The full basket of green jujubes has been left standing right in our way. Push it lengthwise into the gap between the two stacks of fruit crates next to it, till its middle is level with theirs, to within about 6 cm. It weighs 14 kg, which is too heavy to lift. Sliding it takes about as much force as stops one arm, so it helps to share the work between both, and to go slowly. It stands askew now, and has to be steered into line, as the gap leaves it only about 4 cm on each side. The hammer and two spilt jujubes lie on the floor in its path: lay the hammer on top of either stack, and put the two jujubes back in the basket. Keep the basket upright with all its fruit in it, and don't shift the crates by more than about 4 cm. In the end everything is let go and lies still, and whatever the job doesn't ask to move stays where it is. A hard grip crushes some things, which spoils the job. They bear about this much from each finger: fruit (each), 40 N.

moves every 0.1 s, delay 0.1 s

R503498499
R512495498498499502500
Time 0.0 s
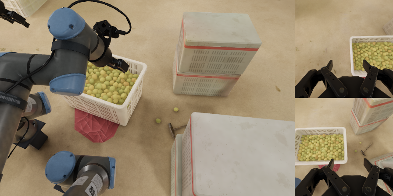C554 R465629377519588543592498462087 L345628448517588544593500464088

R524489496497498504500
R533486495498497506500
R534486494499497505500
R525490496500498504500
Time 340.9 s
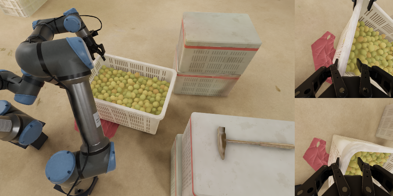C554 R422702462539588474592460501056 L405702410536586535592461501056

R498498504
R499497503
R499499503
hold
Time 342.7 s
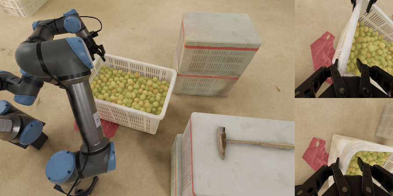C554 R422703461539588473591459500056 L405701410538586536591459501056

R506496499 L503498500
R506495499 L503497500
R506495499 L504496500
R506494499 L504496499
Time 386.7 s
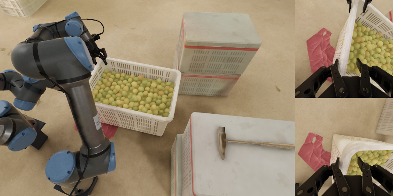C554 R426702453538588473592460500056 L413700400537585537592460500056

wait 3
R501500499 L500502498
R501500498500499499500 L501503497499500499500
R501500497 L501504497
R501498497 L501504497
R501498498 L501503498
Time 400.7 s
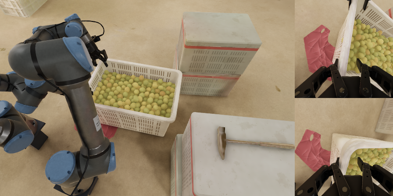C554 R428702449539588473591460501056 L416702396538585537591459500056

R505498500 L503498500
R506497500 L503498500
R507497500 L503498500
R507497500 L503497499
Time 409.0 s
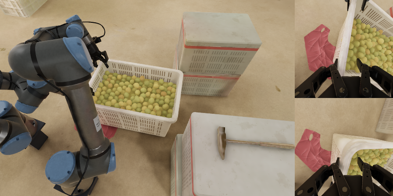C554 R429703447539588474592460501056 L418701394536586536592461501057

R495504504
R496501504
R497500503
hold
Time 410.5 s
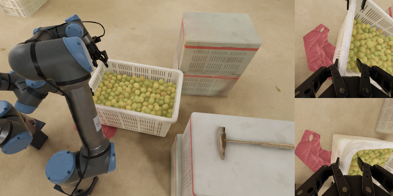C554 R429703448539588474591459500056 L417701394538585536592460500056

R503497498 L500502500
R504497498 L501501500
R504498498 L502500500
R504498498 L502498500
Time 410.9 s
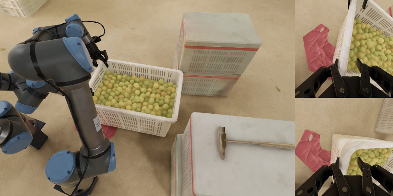C554 R429702448539588474591459500056 L417701395538585536592460500056

R504498499 L503498500
R505498499 L503498500
R506498499 L503498499
R506497499 L503497499
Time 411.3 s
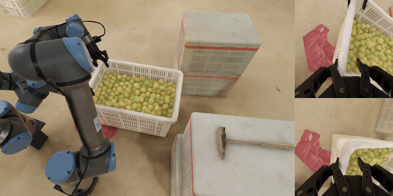C554 R429702448539588474591460500056 L418701395537586536592460500057

R506497499 L503497499
R506496499 L503496500
R507496499 L504496500
R507495499 L504495499
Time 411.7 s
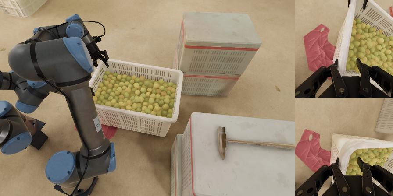C554 R430702448539588474592460500056 L418701394536586536592461500057

R507495499 L505495500
R508494498 L505495500
R508494499 L505495500
R508494499 L505494500
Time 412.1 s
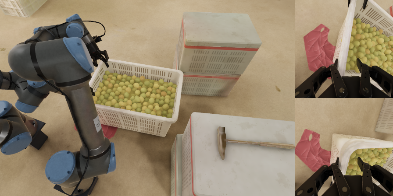C554 R430702447539588474592460500056 L418701394536586536592461500057

R508493499 L505494500
R508494498 L505495500
R508495498 L505495499
R508495498 L505495499
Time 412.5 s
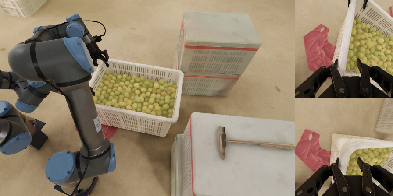C554 R430701447539588474592460500056 L418700394536586536592461500057

R508495498 L505496499
R508496498 L505496499
R508496498 L505496499
R508496498 L505496499
R508496498 L505496499
R508496498 L505496499
R508496498 L506496499
R508496498 L506496499
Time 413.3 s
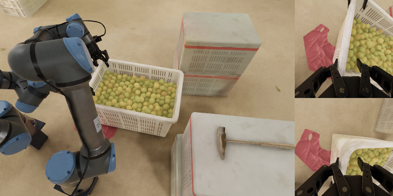C554 R430701447539589474592460500056 L419700394536586536592461500057

R508496497 L506496498
R508496497 L506496498
R500500500 L500500500500500500500
R500500500 L500500500
R498497503 L496499500
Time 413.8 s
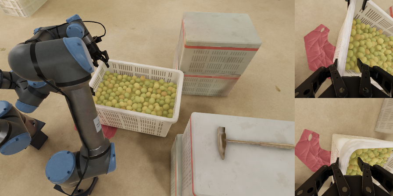C554 R430702447539588474591459500056 L418700394536586536592462500058

R498498504 L495500503
R499499503 L495500503
L497501502
hold
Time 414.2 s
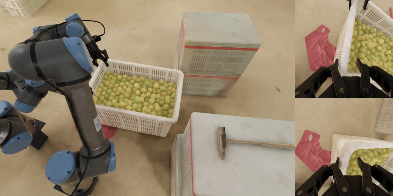C554 R429701448539588474591459500056 L417700395536586536592461500056

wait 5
L501501500500500499500
R501500499499500501500 L502502499500500498500
R501501498 L502504499
R501501497 L502504499
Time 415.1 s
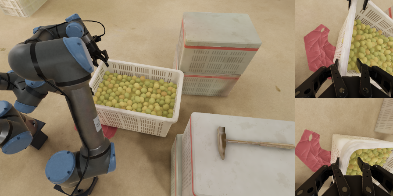C554 R430702448539588474591460500056 L417700394537585536592460500056

R500501498 L503504499
R501500498 L503503498
R501498499 L503501499
R502497499 L502499500
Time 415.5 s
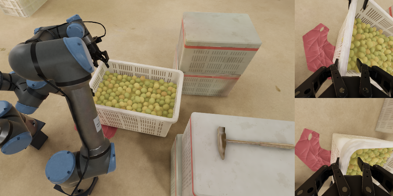C554 R430703447539588473592460500056 L418702394538585536592460500056

R503497500 L503498501
R504497500 L503498500
R505496500 L503497500
R506496499 L503497500
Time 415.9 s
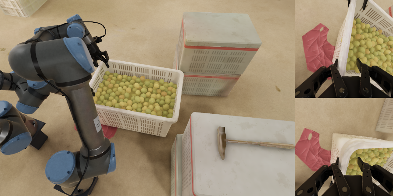C554 R430703447538588473592460500056 L419701394537585536592460500056

R506496499 L503496500
R506495499 L504496500
R507495499 L504495500
R507494499 L504495500
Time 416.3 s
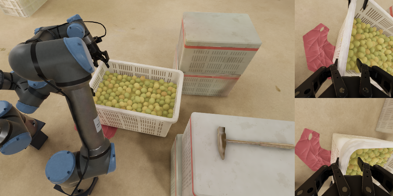C554 R430703447538589473592461500056 L419701394536586536592461501057

R507494499 L504494500
R507493499 L505494500
R508493499 L505494500
R508492499 L505493500
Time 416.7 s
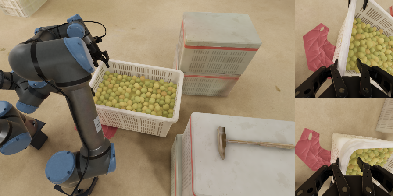C554 R430702447538588473592461500056 L419701394536586536592461501057

R508492499 L505493500
R508492499 L505493500
R508493499 L505494500
R508494499 L505495500
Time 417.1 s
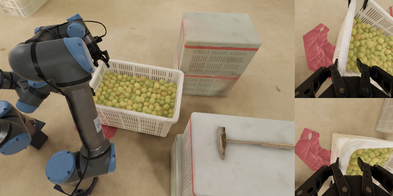C554 R431702447538589473592461500056 L419700394536586536592461501057

R508494499 L505495500
R508494499 L505495500
R508494499 L505495499
R508494499 L505495499
R507495498 L505496499
R508495498 L505496499
R508495499 L505496499
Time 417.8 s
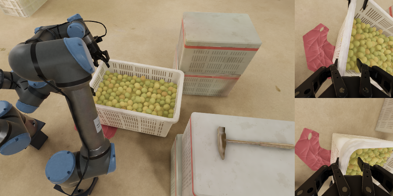C554 R431702446538589473592461500057 L419700394536586536592461501057

R508494499 L505496499
R508494499 L506496499
R508494499 L506496499
R508494498 L506496499
R507495498 L505496499
R500500500500500500500 L500500500500500500500
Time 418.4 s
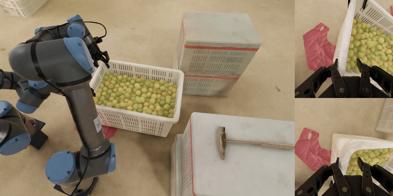C554 R431703446538588473592461500056 L419701393536586535592461501057

L500500500
R497497505 L495503499
R498496504 L494503503
R498497503 L495500504
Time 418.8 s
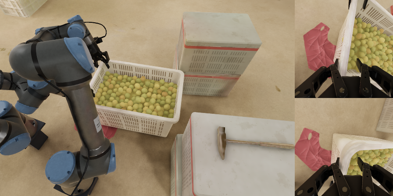C554 R430703447538588473592461500056 L418701393536586535592461501056

L497500502
L500500500
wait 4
R501498499501500499500 L502500500501501498500
R501498498502500499500 L504500499501501497500
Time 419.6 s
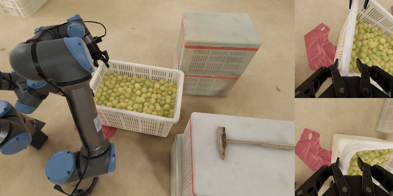C554 R430703447538588473592460500056 L418701393536586536592461501056

R502497496 L504501498
R501498496 L504501497
R502498497 L504500498
R503498499 L504498499
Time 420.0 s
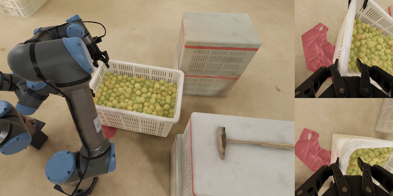C554 R430702446539588474592460500056 L419702393538585536591459500056

R504498499 L503497500
R505498499 L502498499
R505497499 L502498500
R506497499 L503497500
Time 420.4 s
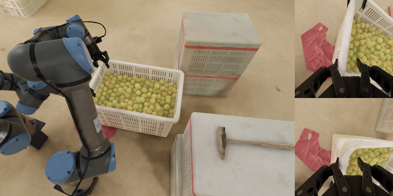C554 R431702446539589474592460500056 L420701393538585536591459500056

R507497499 L503497500
R507496499 L503496500
R507495499 L504495499
R508495499 L504495499
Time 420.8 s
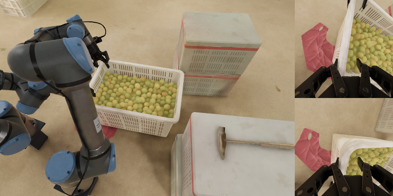C554 R431702446538589474592460500056 L420701393537586536592460500057

R508494499 L505495499
R508494499 L504494500
R508494499 L505494500
R509494499 L505494500
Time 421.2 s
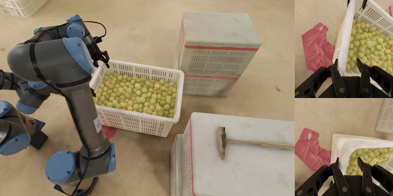C554 R431702446538589474592460500056 L420701393537586536592460500057

R508494499 L505494500
R509494499 L505494500
R509494499 L505494500
R508495499 L505495500
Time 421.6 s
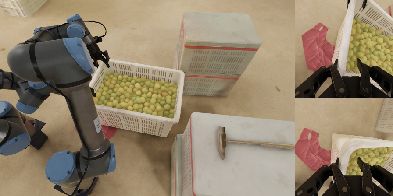C554 R431701446538589474592460500056 L420700393537586536592460500057

R508495498 L505495499
R508495498 L505495499
R508495498 L505495499
R508495498 L505496499
R509496498 L505496499
R508496498 L505496499
R508496498 L505496499
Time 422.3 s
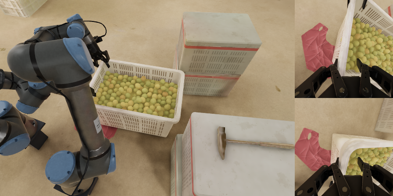C554 R431701446538589474592460500056 L421700392537586536592460500057

R500500500500500500500 L500500500500500500500
R500500500 L500500500
R497498504
R498497503
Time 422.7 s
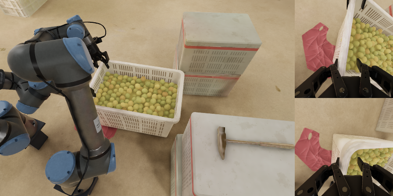C554 R430703446538589474592461500056 L420701392536586536592461501057

R498499503
hold
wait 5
R501501499499501499500 L500501500
R502501497 L499501500
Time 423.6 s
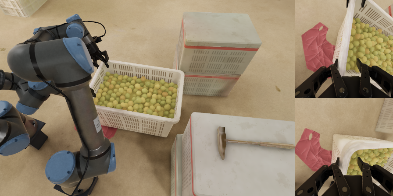C554 R430702446538589474592460500056 L420701392537586536592460500056

R503501496 L499502499
R503500496
R503498497
R503498498 L501499500
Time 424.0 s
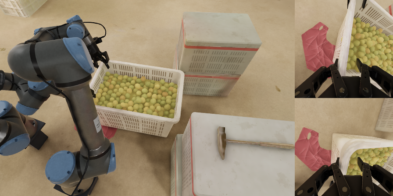C554 R431702445539588473591460500056 L420701392537586536592460500056

R503498499 L502498500
R504498499 L503497500
R505497499 L503497501
R506497499 L503497501
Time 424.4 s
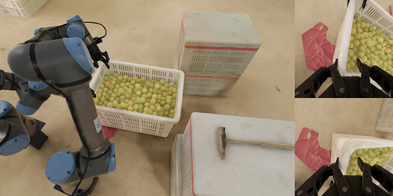C554 R431702445538588473592460500056 L420701392537586536592461500056

R506497499 L504496501
R506496499 L504496501
R506495499 L504495501
R507495499 L504495500
